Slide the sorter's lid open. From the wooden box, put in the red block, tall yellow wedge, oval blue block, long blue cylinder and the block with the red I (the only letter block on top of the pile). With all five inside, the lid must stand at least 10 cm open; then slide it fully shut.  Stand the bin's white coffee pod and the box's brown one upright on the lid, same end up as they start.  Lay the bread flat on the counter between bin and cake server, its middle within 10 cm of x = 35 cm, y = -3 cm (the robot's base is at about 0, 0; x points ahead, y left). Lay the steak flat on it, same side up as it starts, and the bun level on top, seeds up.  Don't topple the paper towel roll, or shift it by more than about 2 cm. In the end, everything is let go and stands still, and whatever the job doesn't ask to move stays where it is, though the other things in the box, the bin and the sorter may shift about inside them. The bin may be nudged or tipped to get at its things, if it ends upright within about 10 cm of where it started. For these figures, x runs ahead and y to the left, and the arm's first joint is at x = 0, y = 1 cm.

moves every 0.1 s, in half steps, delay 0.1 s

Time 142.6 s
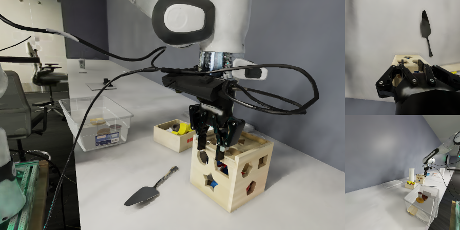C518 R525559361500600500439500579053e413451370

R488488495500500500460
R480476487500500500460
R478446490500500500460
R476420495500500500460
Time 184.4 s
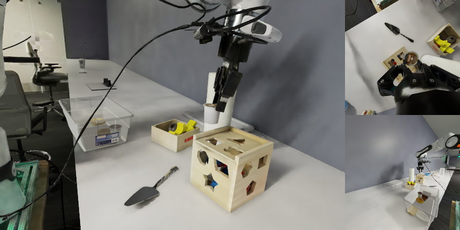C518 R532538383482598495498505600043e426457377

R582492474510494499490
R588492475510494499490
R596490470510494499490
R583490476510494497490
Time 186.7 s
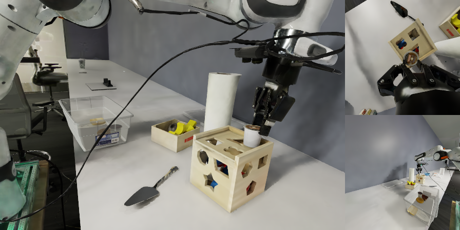C518 R555548372480598494497505600043e449477377

R507500502507498496490
R499500504
R495500506
R495500506
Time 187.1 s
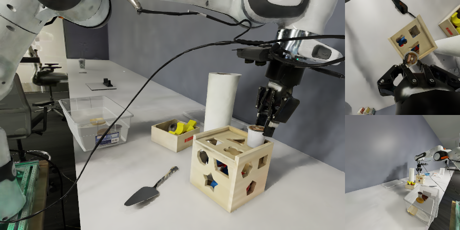C518 R557548371483598498495501600043e450477376

R493500506
R493500504
R492500502
R494500502
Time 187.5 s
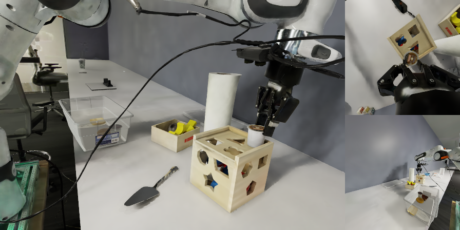C518 R557548372483599499495500600043e449477376

R494500500
R496500499
hold
hold
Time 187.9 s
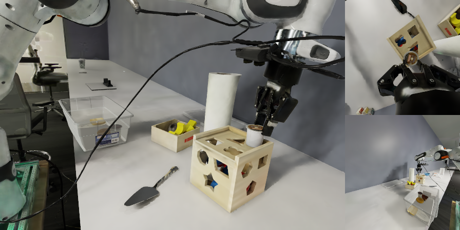C518 R557548372483599499495500600043e449476376

hold
hold
R499500498498500501517
R499500498498500501517
R499500498498500501517
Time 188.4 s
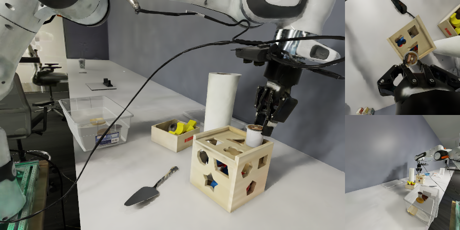C518 R556548372483599499495500600043e449476376

R499498498498500501511
R504492499
R506490498
R506490498
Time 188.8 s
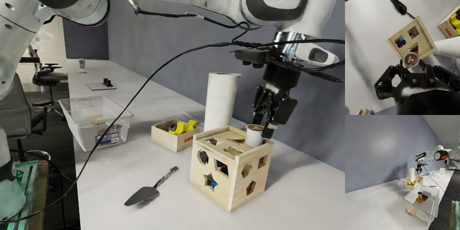C518 R556549372482598499495500600060e449476376

R506490498
R506492498
R504494499
hold
hold
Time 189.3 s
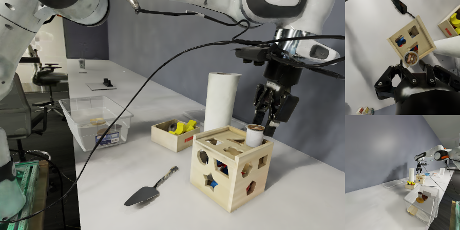C518 R556548372483599498494501600060e449476376

R498474499
R498446499
R491436505
R486438508501498498500
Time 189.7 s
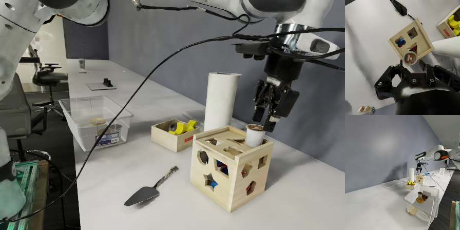C518 R556544373482598498494501600060e448476376

R462466519501496498500
R437488533501492498500
R413508546503488497500
R426514538503490497500
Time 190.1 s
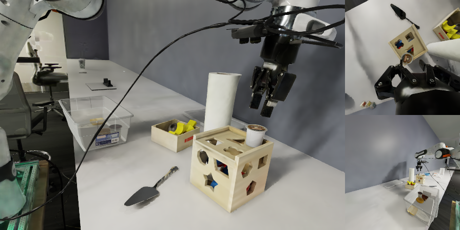C518 R553537375484599497492501600060e445472377

R417518538505490494500
R411520538505490494500
R402524543504488493500
R415520537505490494500
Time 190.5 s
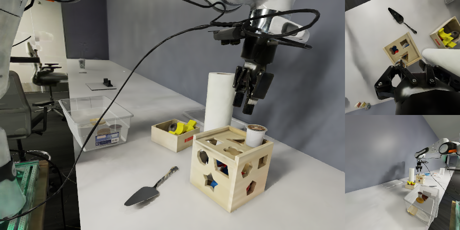C518 R544538382485599497487501599060e435463378

R412520540506490492500
R408522541506490492500
R403524545505490490500
R415522537504492493500
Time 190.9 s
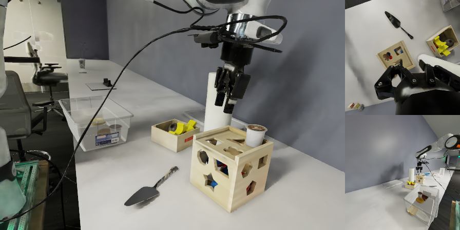C518 R534540388487599498482500598060e424456377

R414520539504492493500
R412520540504490491500
R406524544504490491500
R421520535504492491500
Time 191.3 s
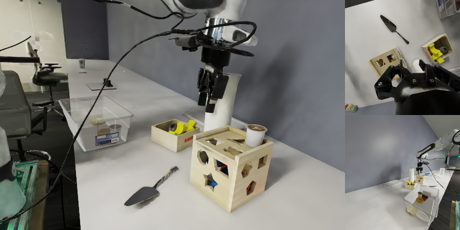C518 R523542394489599498477500597060e414452375

R417520536504492491500
R415520537504490491500
R408522541505490490500
R422518533504492491500
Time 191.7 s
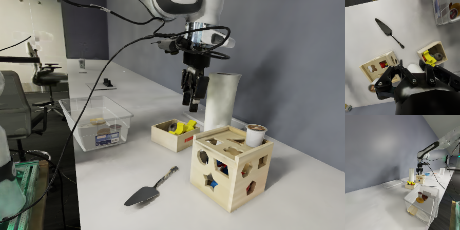C518 R513544401492600498472499596060e405449373

R420518533504492491500
R416518534504490491500
R410520541505490490500
R426516532504492491500
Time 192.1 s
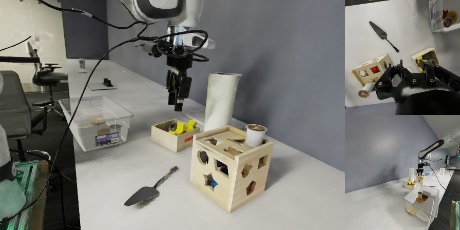C518 R502546407494600499467499594060e397447371

R422516533504492491500
R420516533504490491500
R414518539505490488500
R426516532504492491500
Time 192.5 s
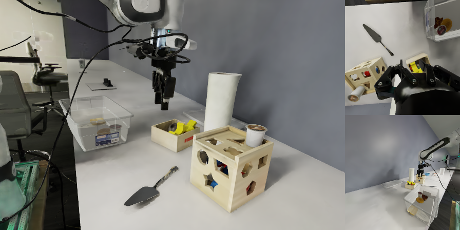C518 R493548412496600499462499593060e390446368

R424514532505492490500
R421514535505492490500
R414514539505490490500
R428514533505492490500
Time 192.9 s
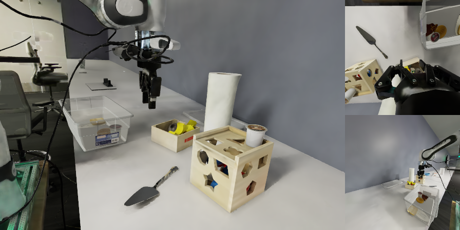C518 R482549419499600500457500590060e381447365

R425512534506492492500
R423514537506492492500
R415514543508492491500
R428512537508494491500
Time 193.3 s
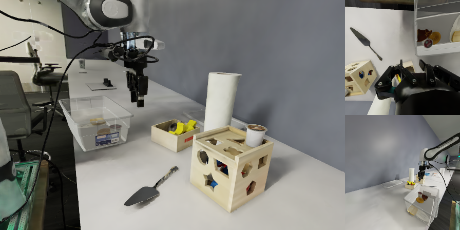C518 R471550425502600500452501588060e375448361

R424512539509494493500
R422512539509494493500
R415514545509492493500
R429514535509494493500
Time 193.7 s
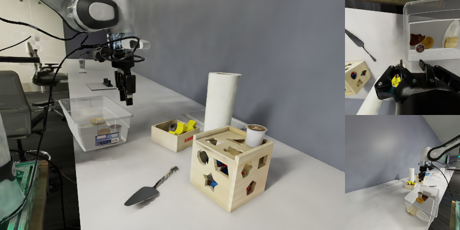C518 R461551431505600501447502585060e369449358

R433520534509494495500
R436526531509494495500
R448546529509496495500
R459562524507498496500
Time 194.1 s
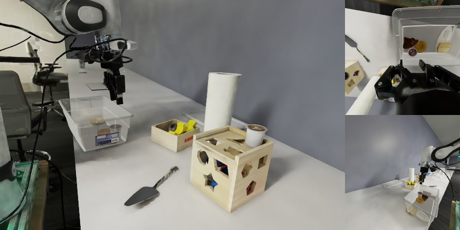C518 R452553437508600502443503582060e366450355

R475554514506500498500
R488556508
R496554507507502502500
R498554509507502502500
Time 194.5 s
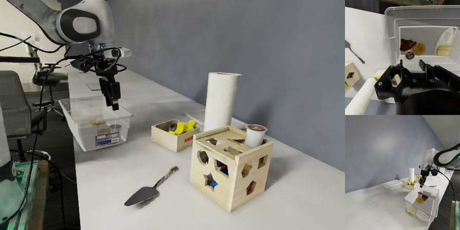C518 R448559439510599503442503581060e366450356

R498550507
R498544507
R498538507
R498536507
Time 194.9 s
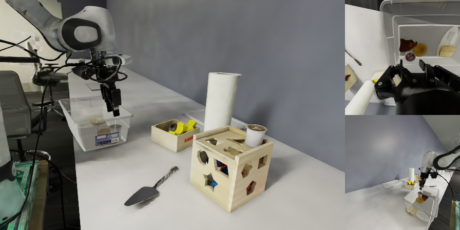C518 R448565439509599504442502581060e368449358

R498534507
R497534505
R497530505
R499524502
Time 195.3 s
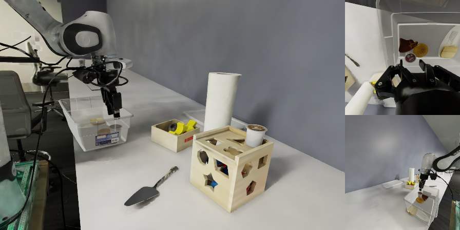C518 R449568440509599504442502581060e370449360

R499518502
R499514502
R498514501
R498512501
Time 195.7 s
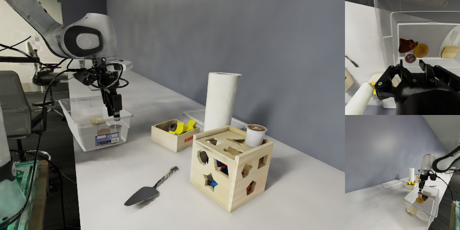C518 R449569440509600504442502581060e371448360

R498512501
R499508498
R501504498
hold
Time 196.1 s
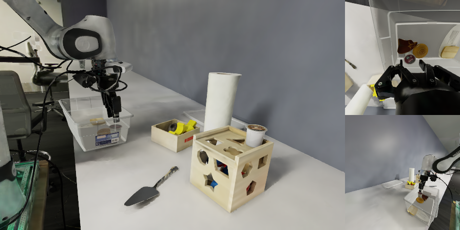C518 R448570440509599506443500582060e372448361

hold
hold
hold
hold
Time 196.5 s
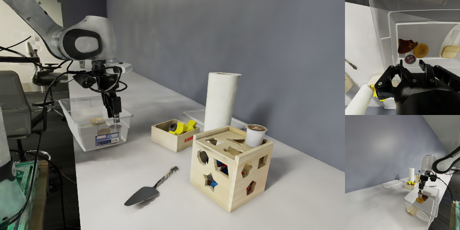C518 R448571440509599506443500582060e371448361

hold
R499506502
R499514504500502500500
R500524506
R499532504
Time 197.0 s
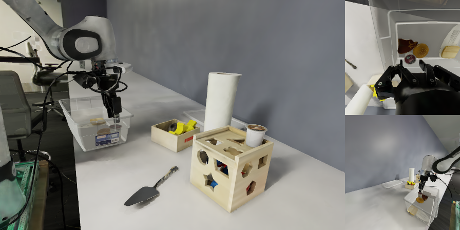C518 R448571441509599506443500582060e372448362

R501536504
R501534502
R501530502
R501524502
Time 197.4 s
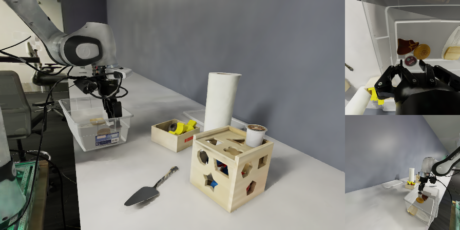C518 R448575441509599506443500582060e374447364

R501522502
R501522502
R501522502
R500518500
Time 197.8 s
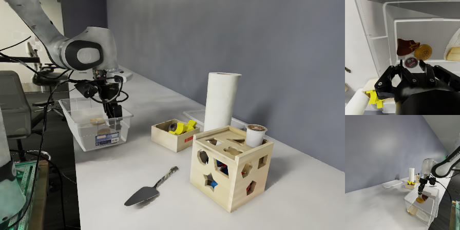C518 R449578441509599506443500582060e377447366

R500512500
R500508500
R500504500
hold
